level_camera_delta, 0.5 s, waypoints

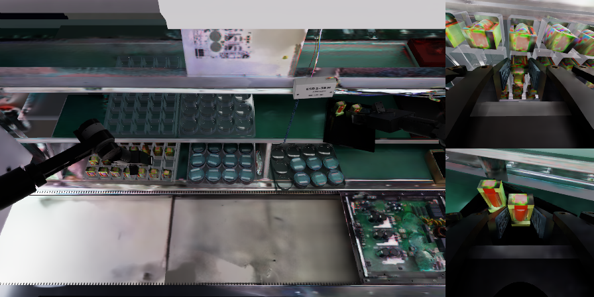R 482 808 662, -26 64 72, 94 0 34, 38. L -310 958 539, -2 91 42, -100 -1 -3, 30. Camera 1016, 0 85 53, 100 0 0

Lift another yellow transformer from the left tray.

R502494493500500500502 L501492499500500500498
